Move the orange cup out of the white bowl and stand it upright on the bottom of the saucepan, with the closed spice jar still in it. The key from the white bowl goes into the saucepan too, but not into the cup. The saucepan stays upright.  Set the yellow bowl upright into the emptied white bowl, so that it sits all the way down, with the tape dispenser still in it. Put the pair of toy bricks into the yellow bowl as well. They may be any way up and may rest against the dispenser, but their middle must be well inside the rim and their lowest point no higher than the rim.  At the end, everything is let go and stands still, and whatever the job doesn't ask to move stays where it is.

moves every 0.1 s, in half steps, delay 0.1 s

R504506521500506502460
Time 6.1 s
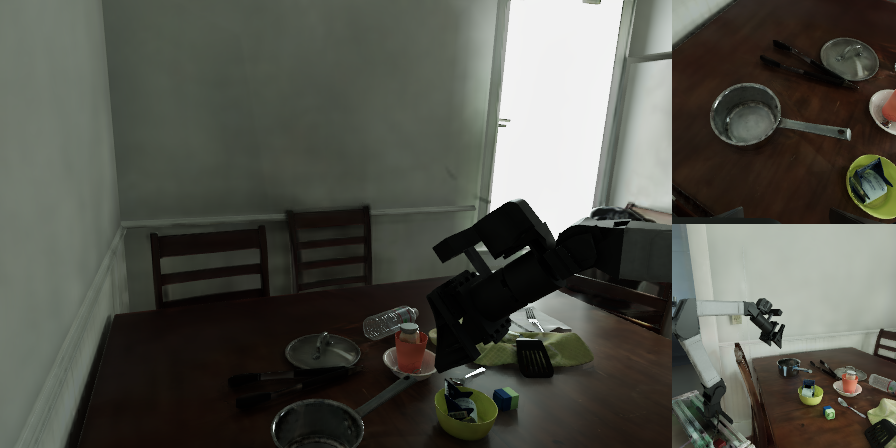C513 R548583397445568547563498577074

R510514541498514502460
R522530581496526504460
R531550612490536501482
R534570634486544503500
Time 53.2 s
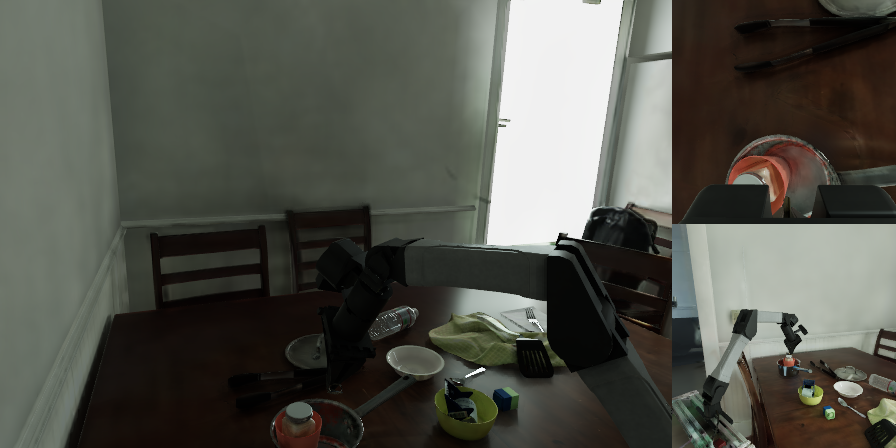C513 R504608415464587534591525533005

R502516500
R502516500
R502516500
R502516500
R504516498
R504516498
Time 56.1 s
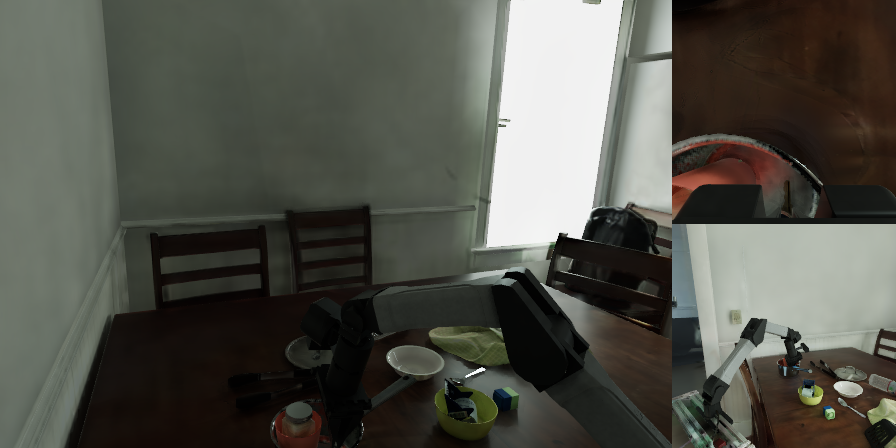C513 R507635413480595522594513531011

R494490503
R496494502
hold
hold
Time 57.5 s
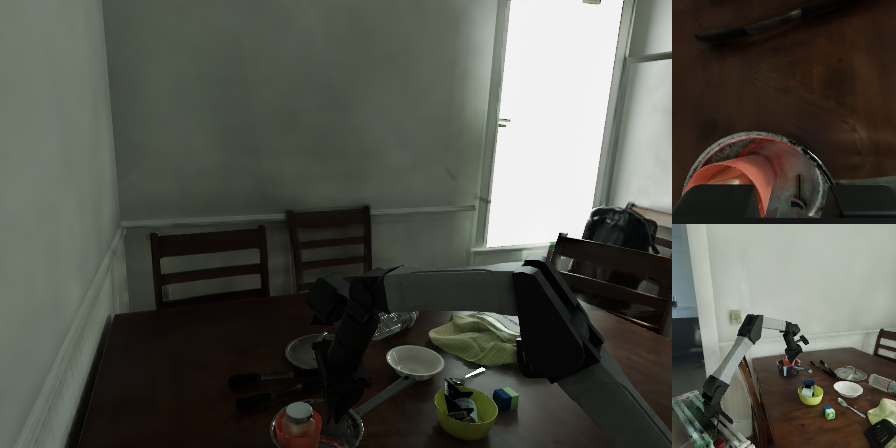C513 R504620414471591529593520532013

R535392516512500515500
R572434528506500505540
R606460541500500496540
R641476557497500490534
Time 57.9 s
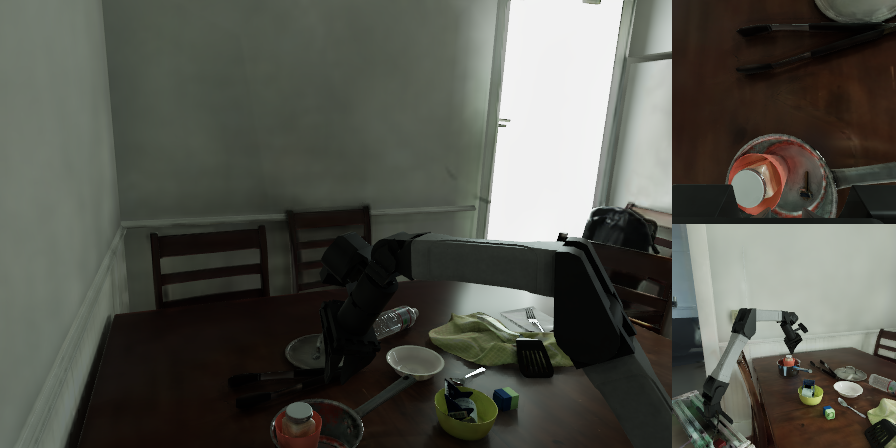C513 R508605416463587534591525534038

R654480562497500488512
R657482559497496488500
R655482552497494488500
R654486550497492488500
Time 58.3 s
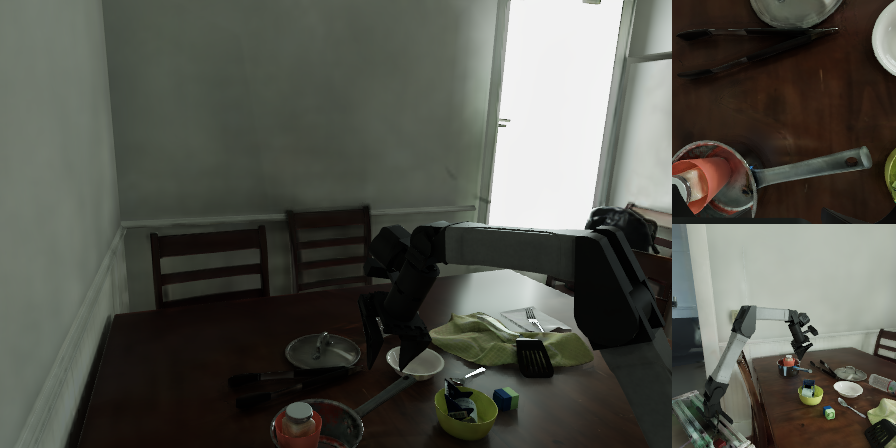C513 R531605428472591531594519530060

R652492548497492486500
R652498548497492486500
R650504548497492486500
R650512548497492486500
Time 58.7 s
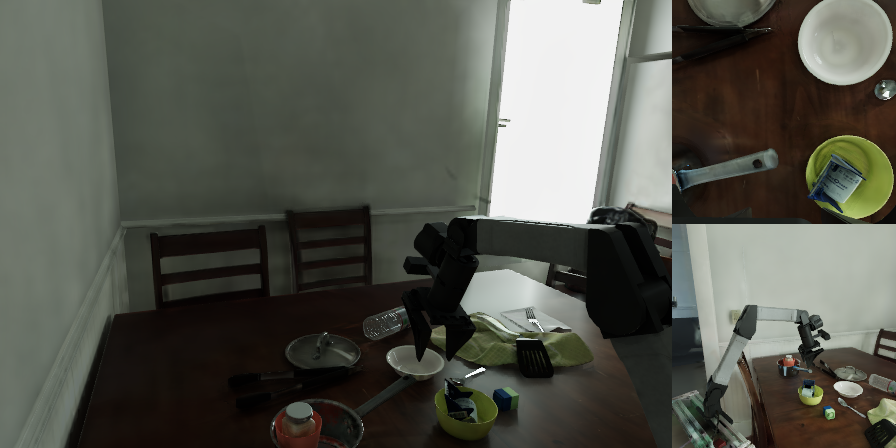C513 R555606437480594527595512529060

R650520550496492483500
R646528549496490483500
R639538555494490485500
R622536549495492487500
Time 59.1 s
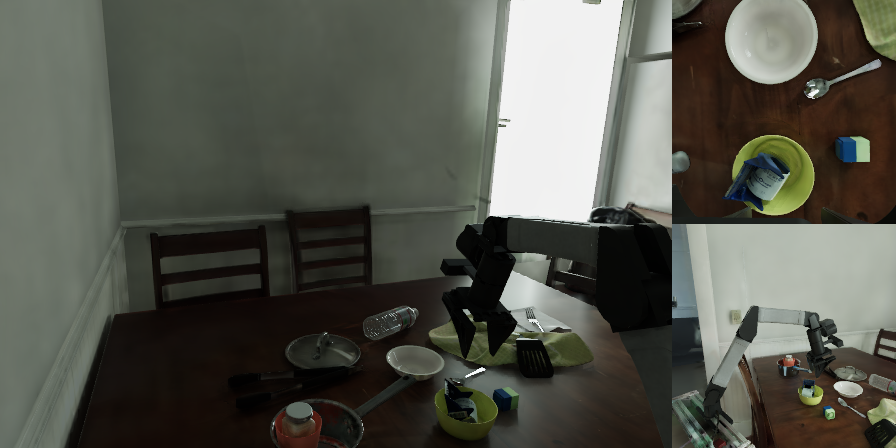C513 R579609446487596525596505529060

R606530543497492490500
R575518530499492492500
R556510524501494494500
R535504514500496496500
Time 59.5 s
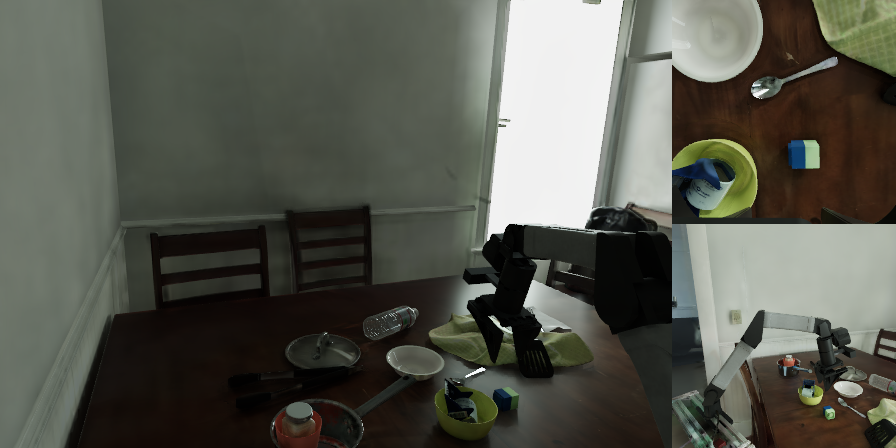C513 R594614452492597522595501531060

R523502508
R518502504
R516502504
R516502502
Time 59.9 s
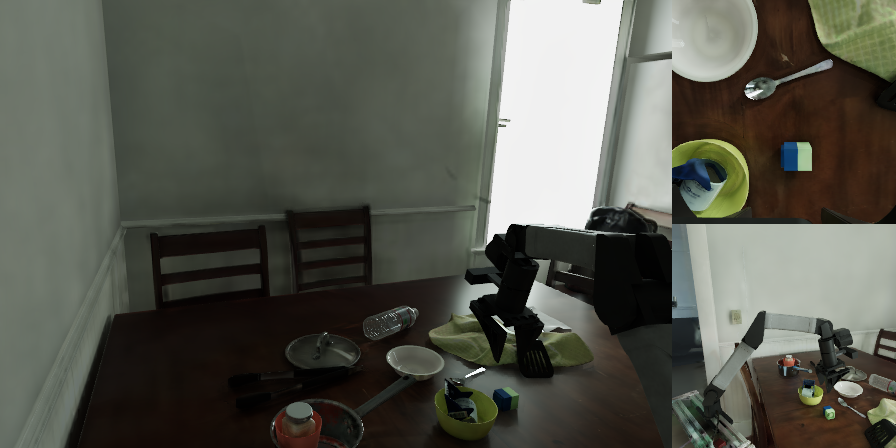C513 R595614453492597522595501533060

R516502502
R514502501
R510502501
R506502501
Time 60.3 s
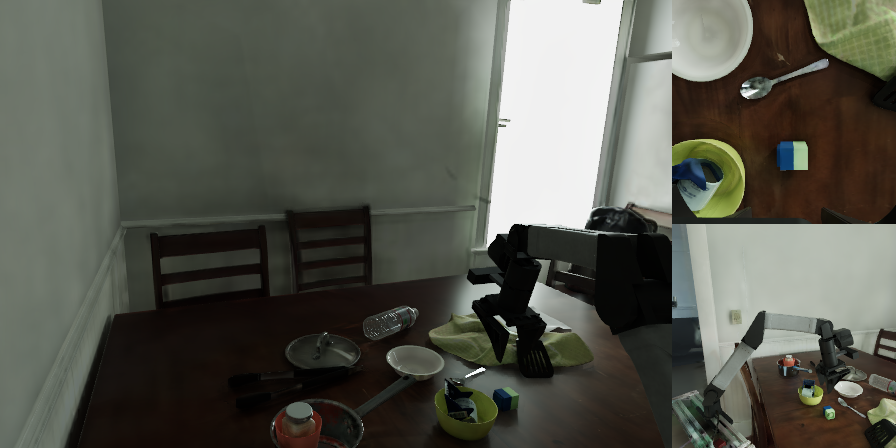C513 R597614453492597522595500532060

hold
hold
R502522504
R501542508500498500500
R503576510
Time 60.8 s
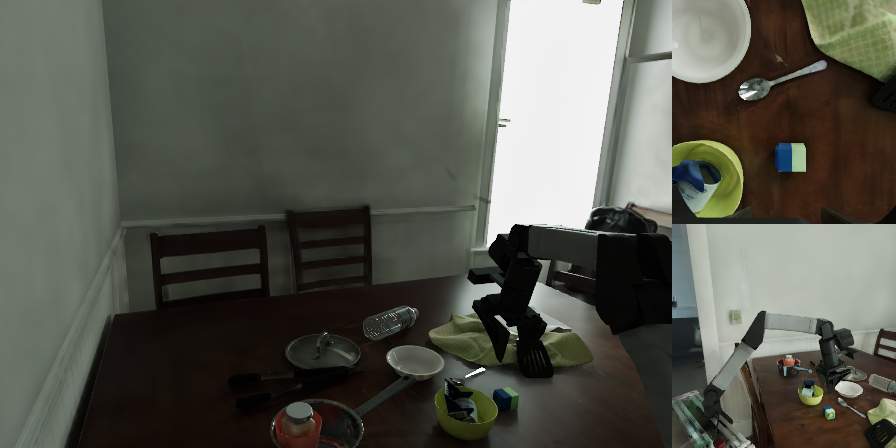C513 R597615455492597523595500532060

R506608503492496499500
R506618497490496497500
R505614494490498499500
R503584492492498499500
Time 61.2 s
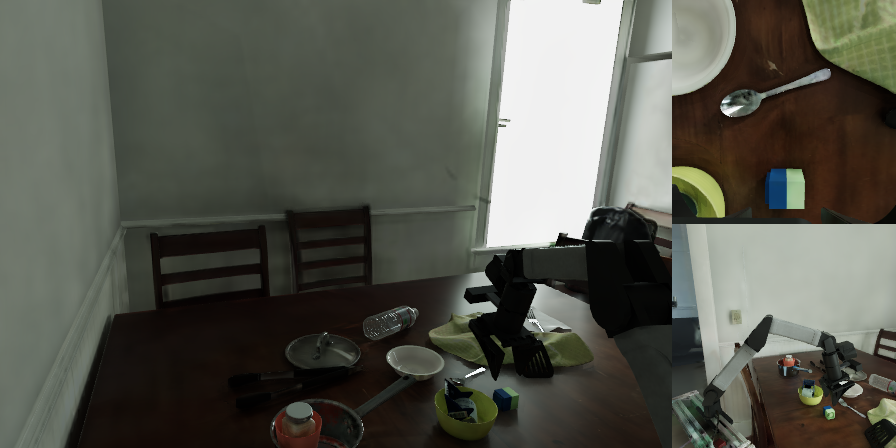C513 R597629459492597525594499534060

R501562490
R501536488
R501522488
R501514488
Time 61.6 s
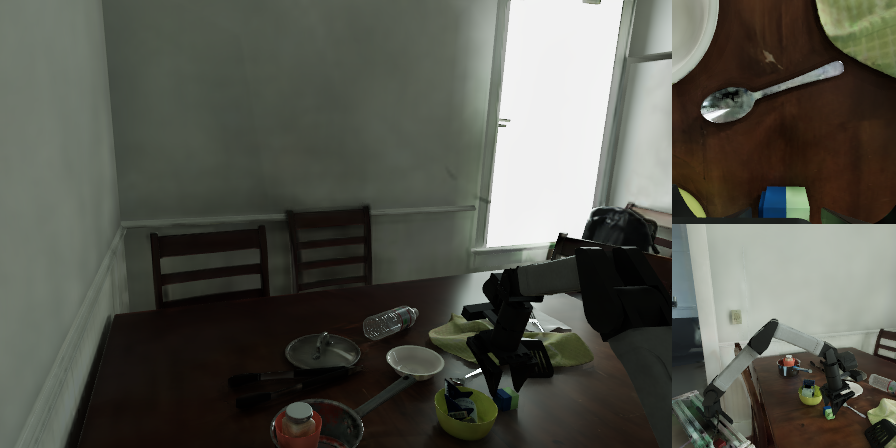C513 R598637459492597523594499534060

R499514488
R499514488
R501514488
R499510490
R499506494
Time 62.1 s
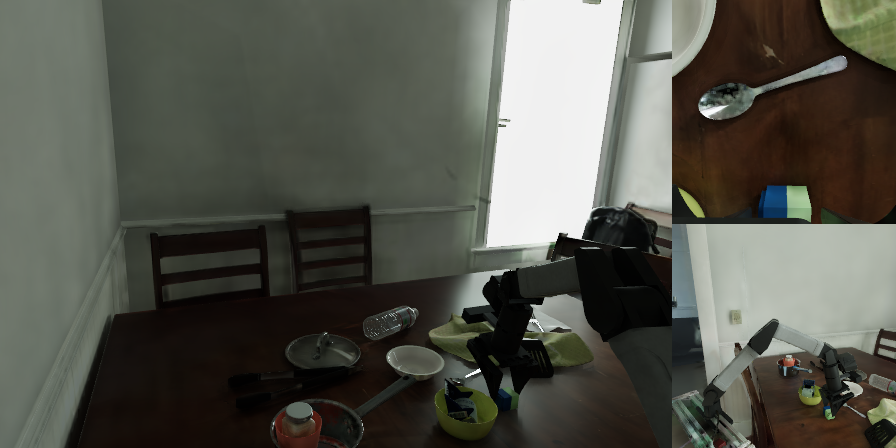C513 R598639458492597522594500534060

hold
hold
hold
hold
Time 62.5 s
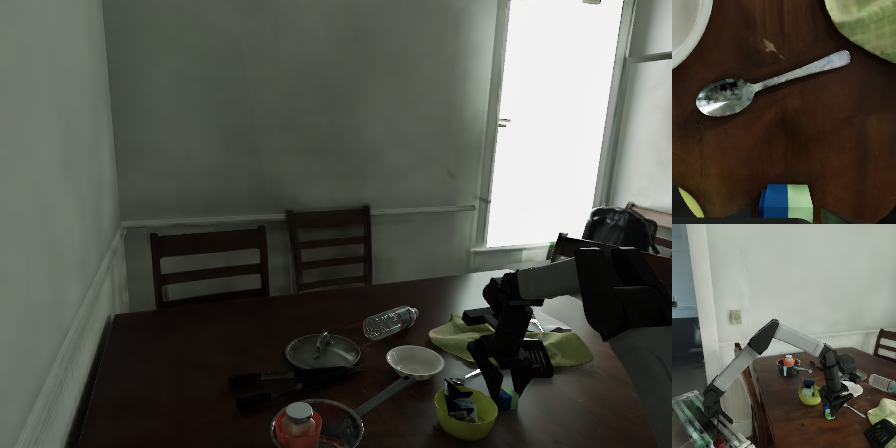C513 R598639457492597521594500534060

R498498502500500500460
R498500502500500500460
R498498502500500500460
R500498502500500500466
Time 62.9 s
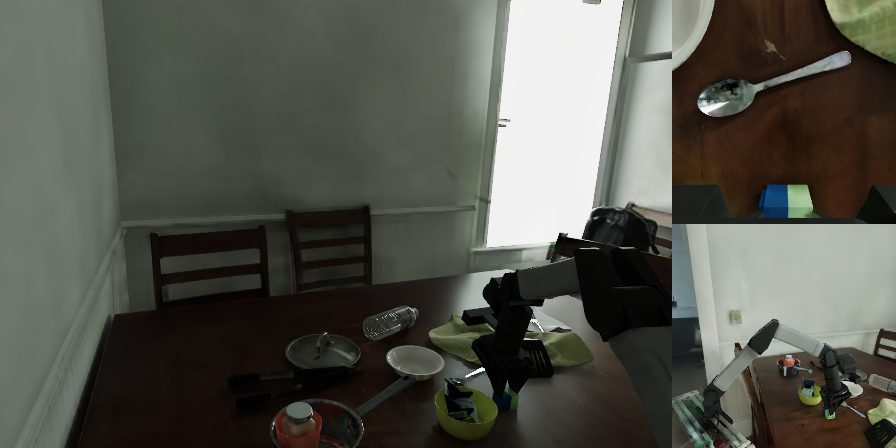C513 R598639457492597521594500534034

R500498502500500500466
R500498502500500500466
R500480504506500501490
R499462508510500501490
R499424512520500502490
R498384518528500503490
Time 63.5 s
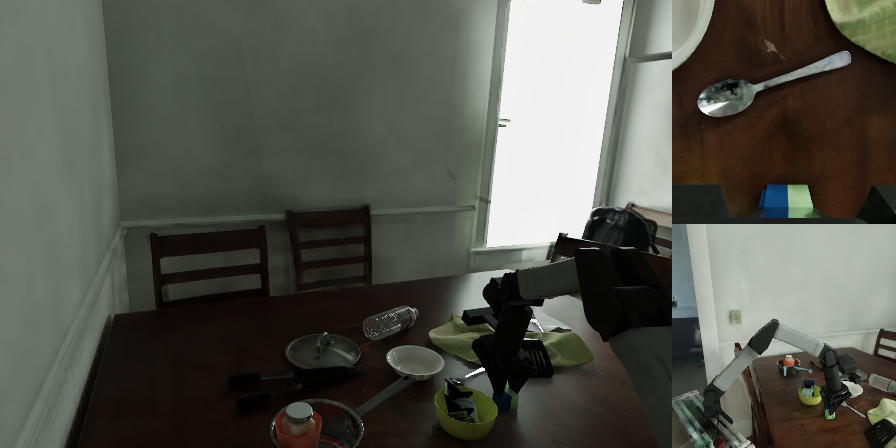C513 R598639457492597521594500534034

R494358519536500504490
R492346521540500506490
R485378510532504505490
R478414500522506502490
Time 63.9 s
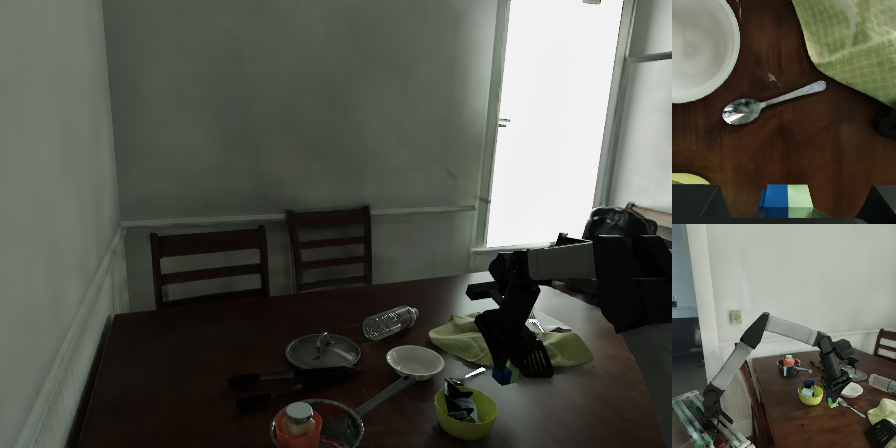C513 R597624461490593535594497534034

R467450485504520502490
R453466473494530503490
R425476466485546505490
R406484472485558505490
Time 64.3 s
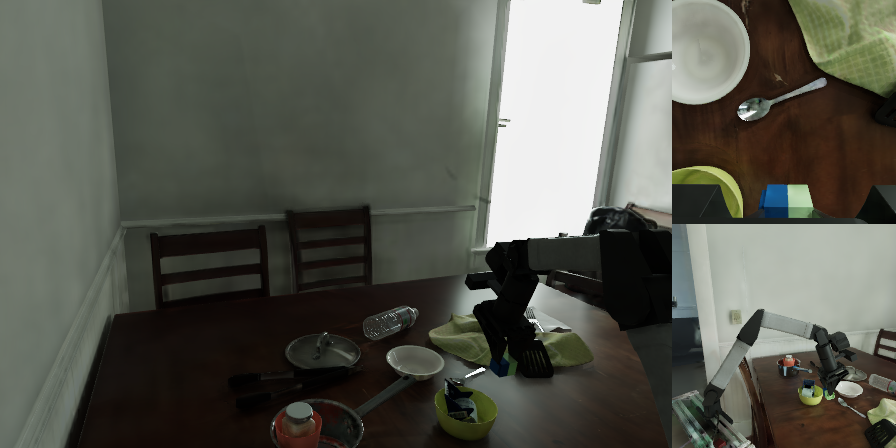C513 R593619456492594533596499527034

R406500474483562504490
R414514473481560504490
R439508486490550503490
R456496495498542502490
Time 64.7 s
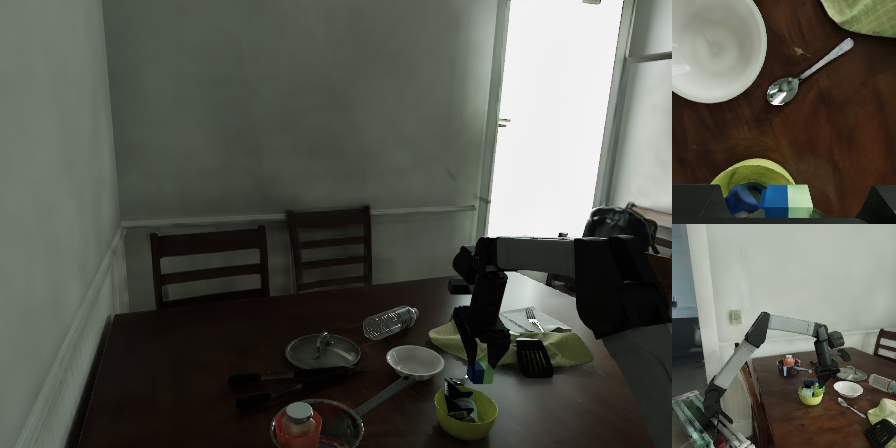C513 R579621450499598520600501503034

R474486503504528502490
R483484508506518501490
R489484509506510501490
R491486507504506498490
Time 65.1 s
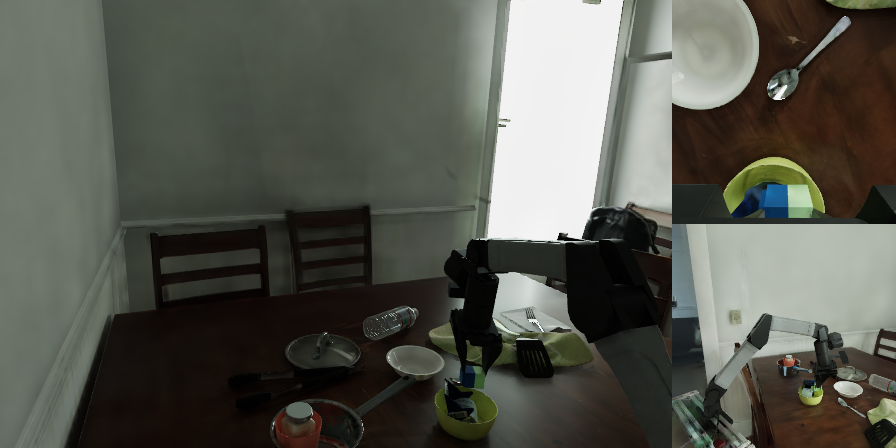C513 R576621449501598518599501489034

R491486505
R491488507
R491490505
R494494501
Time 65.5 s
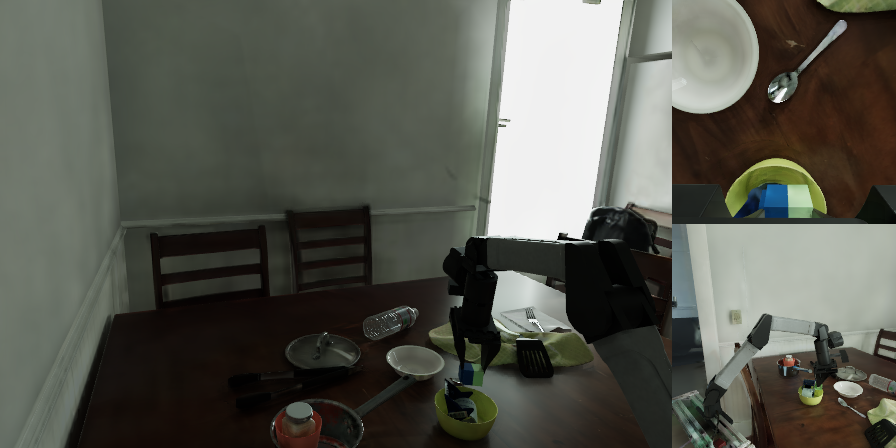C513 R575620449502598519599501487034

hold
hold
hold
hold
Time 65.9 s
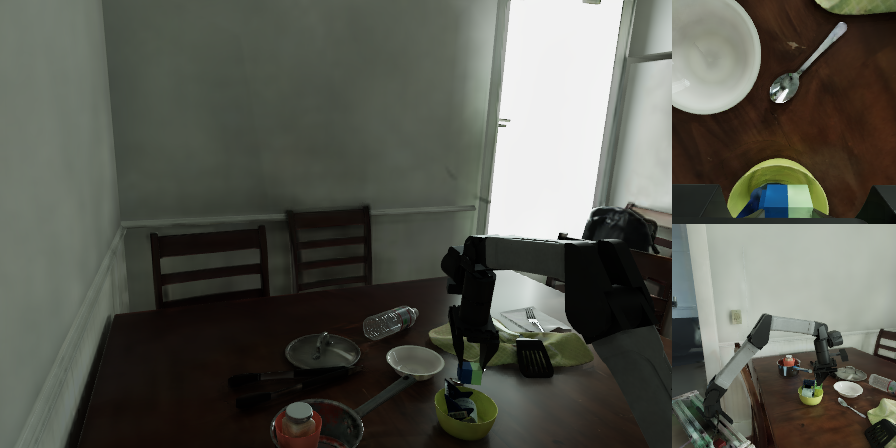C513 R575620450502598520599501487034

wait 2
R496510500
R494520497500504498490
R490532497500506496490
R491542491498508496490
R497558486494506495490
R504566484494504495490
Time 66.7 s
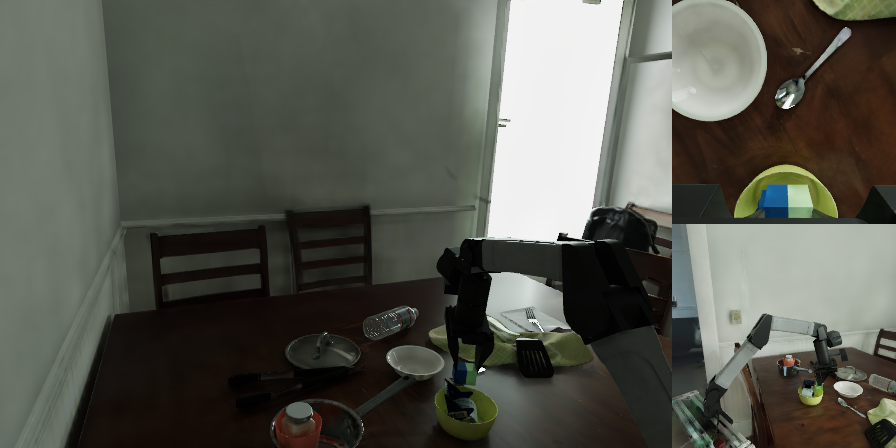C513 R572622451503597523599501485034

R508562485494502495490
R508556483492502495490
R506540485494502497490
R504534482492500497490
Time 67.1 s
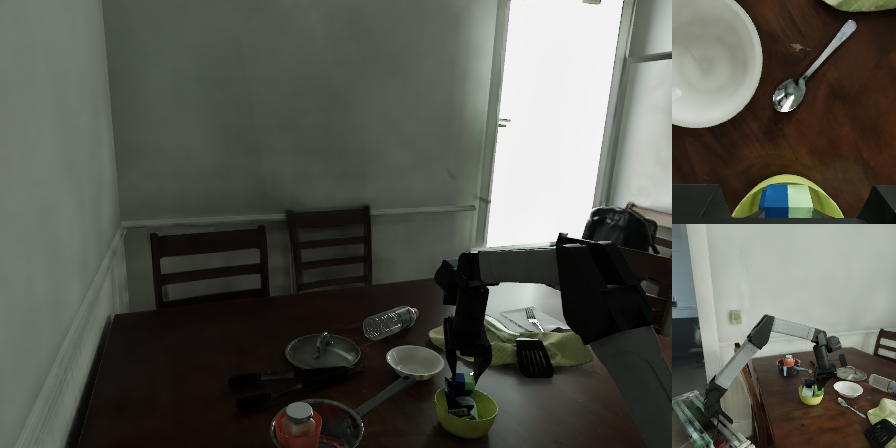C513 R572628451504597524599500484034

R504532478490500499490
R504530476488500499490
R504532476488500499490
R504530476490500499490
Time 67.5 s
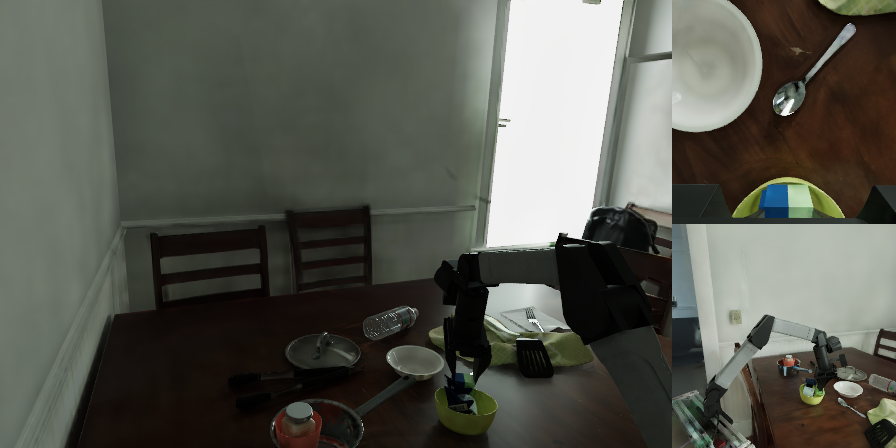C513 R572628452504597525599500483034

R504530476490500499490
R502522480490500499490
R496498500
R493484507
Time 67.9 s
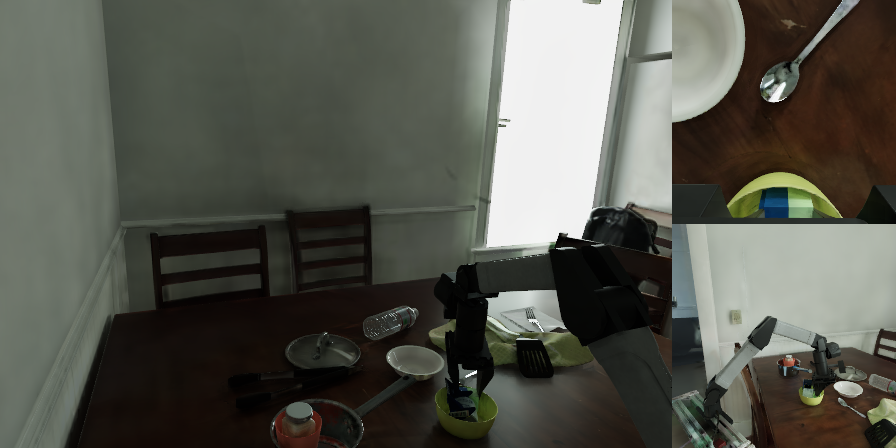C513 R574634448507598519598496483034

R493484509506500503490
R495484510506500503490
R495484510506500503490
R495484510
R495484510
R495484510
R497486508
R499488506
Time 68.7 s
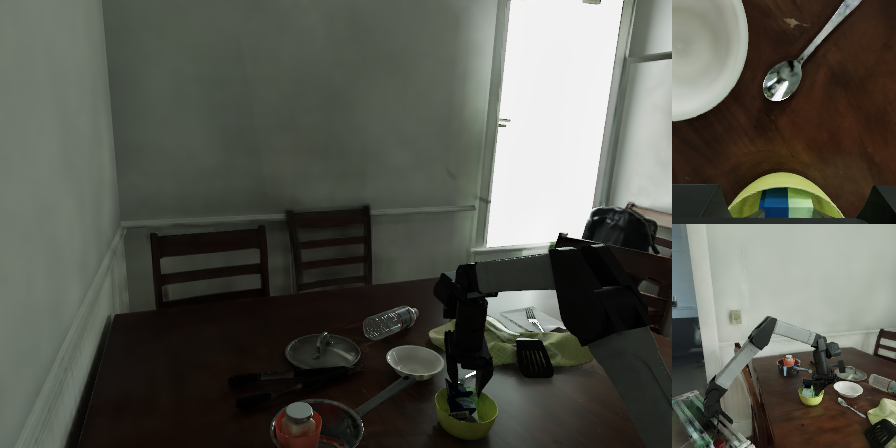C513 R573633448506598519599497483034

R499490506
R499490506
R500490504
R502492504
R502492502
R502494500
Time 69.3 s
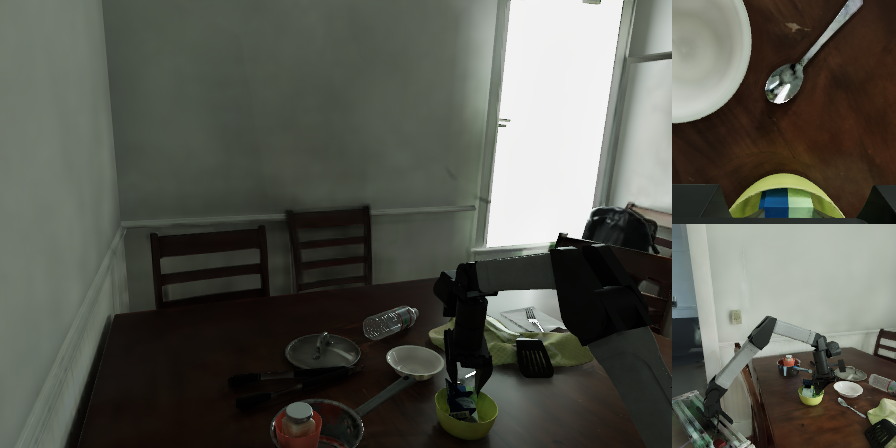C513 R573633449505598520599498483034

hold
hold
hold
hold
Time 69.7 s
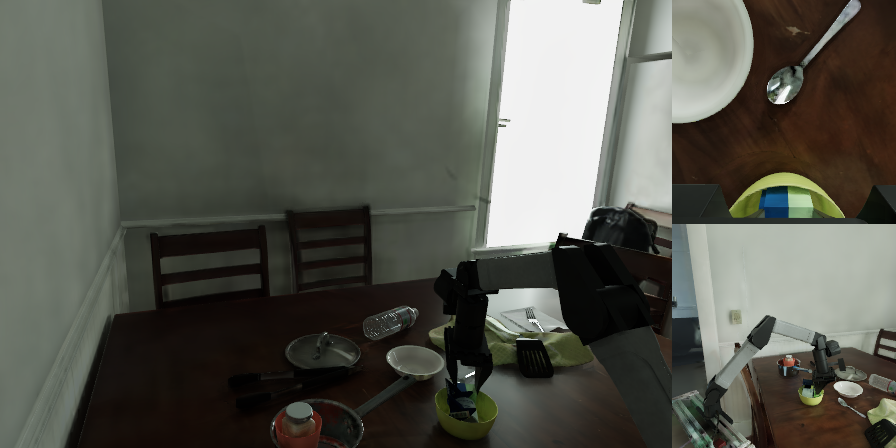C513 R573632449505598521599498483034

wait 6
R502502498498500500514
R502504498498500500513
R500502498498500500512
hold
hold
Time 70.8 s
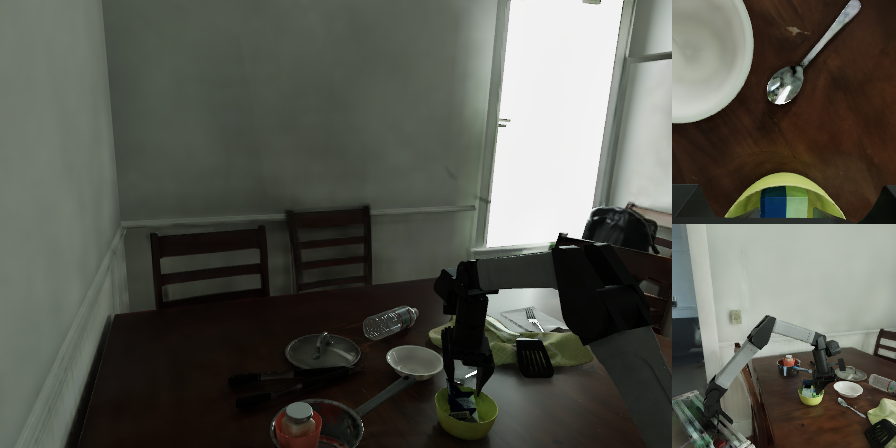C513 R573632449505598521599498483045

hold
hold
hold
R500484504504498500500
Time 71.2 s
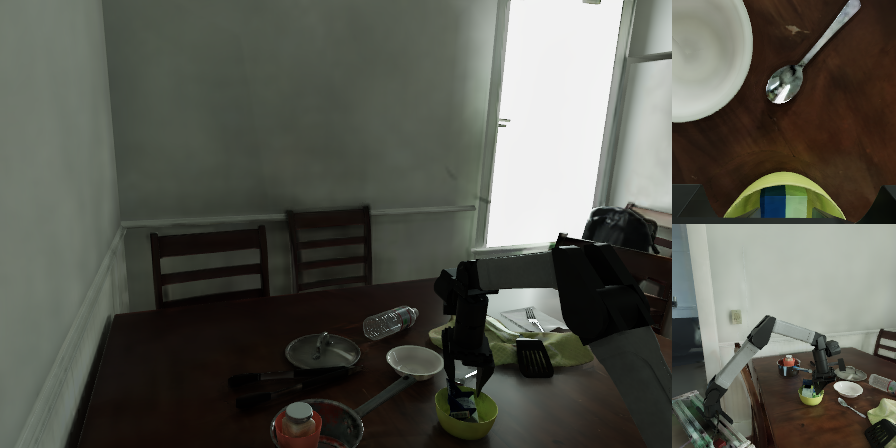C513 R573632449505598520599498483045

R497464506510498503500
R497430510517500506500
R497398512525500509500
R499396508527500511500
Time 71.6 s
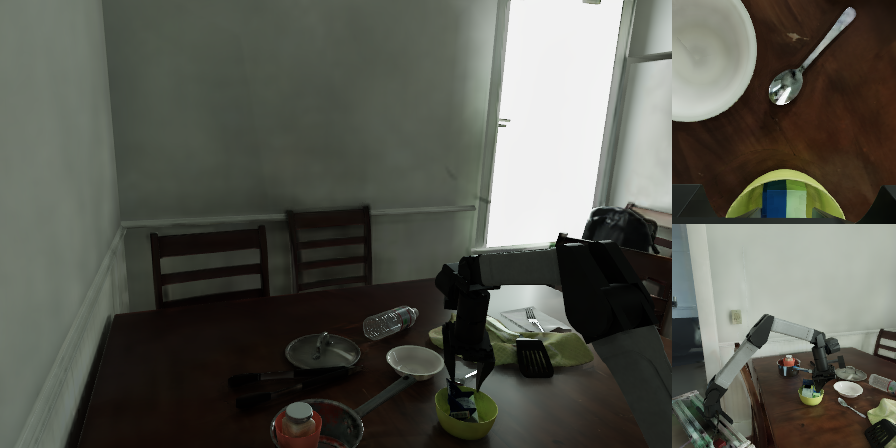C513 R573627449504597524599501483045

R504412500525500511500
R514456485519494508500
R521494472514488503500
R540532448516480504475
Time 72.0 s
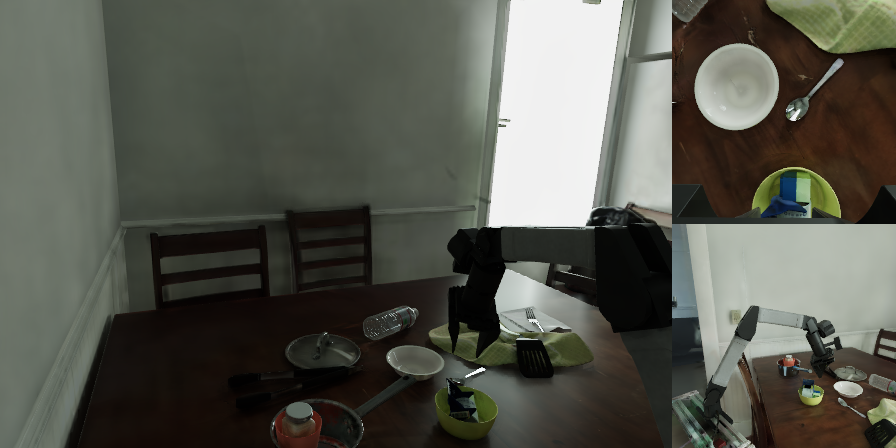C513 R572611451496591542598511485045

R557550434522474504475
R571554419522470502487
R569552421522468502508
R551544435516472500500
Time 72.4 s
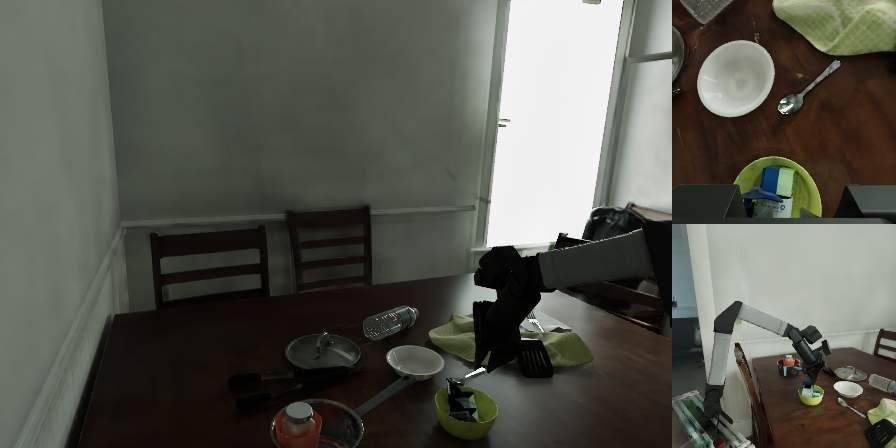C513 R580616443487582556598518497021

R536542445508476499500
R518532466502482498500
R510524477498488498500
R507516487498492498500
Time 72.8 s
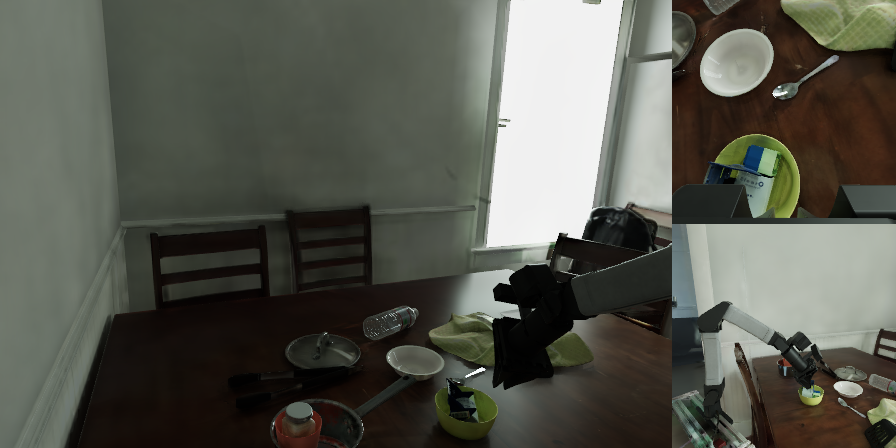C513 R584619437480578560598519508019

R507514489
R509514489
R509516489
R507514491
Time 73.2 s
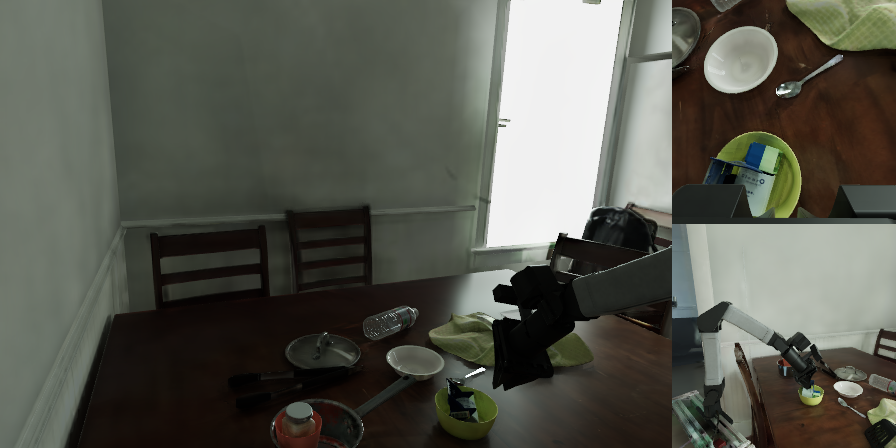C513 R585620436479578560598519510019

R504508496
hold
hold
hold
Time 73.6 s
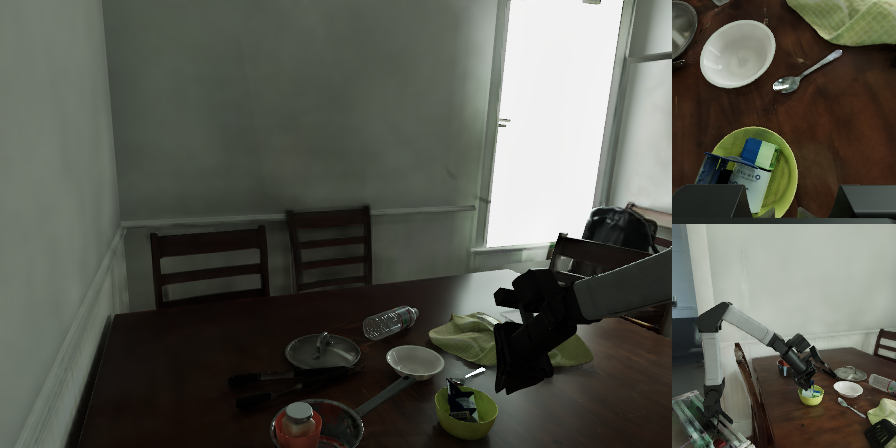C513 R585621435479578559598518511019

hold
R501512512
R499522524
R500542534
R500562536492500499500
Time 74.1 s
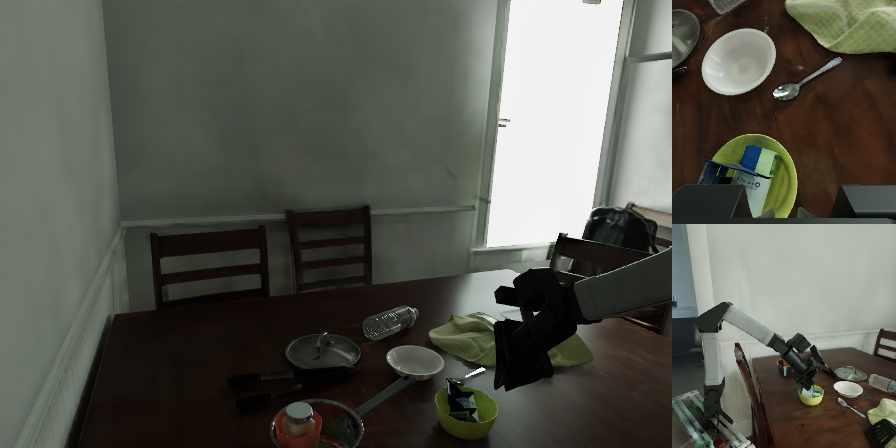C513 R585621438479576561598518511019

R496566534492500499500
R495560532
R493546529
R494540521
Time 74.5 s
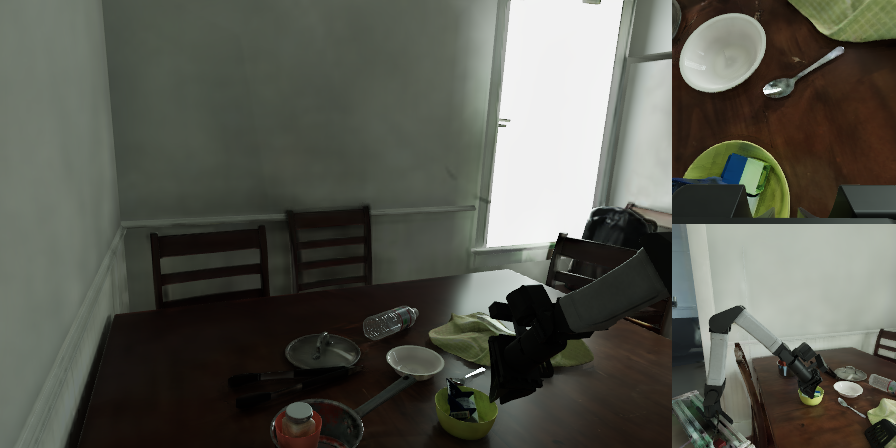C513 R585631442479578559598518510019

R497530514
R497520508
R497514508
R497514508
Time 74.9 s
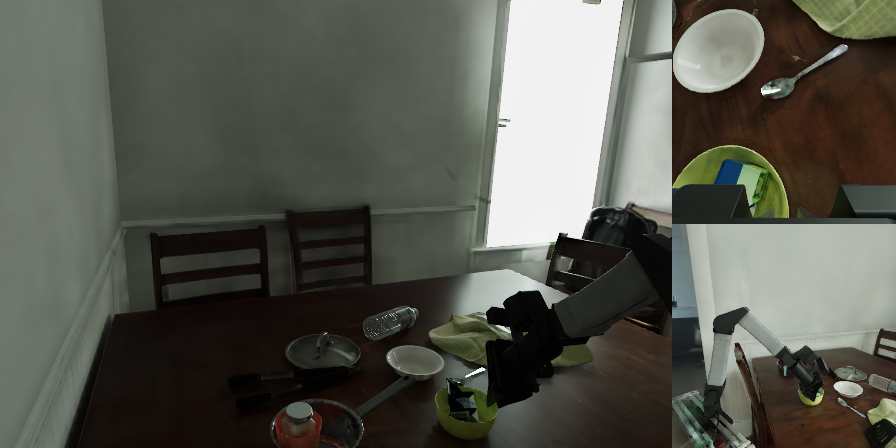C513 R585633443479578559598518510019

R497514508
R497514508
R497510508
R497500510
R497492510
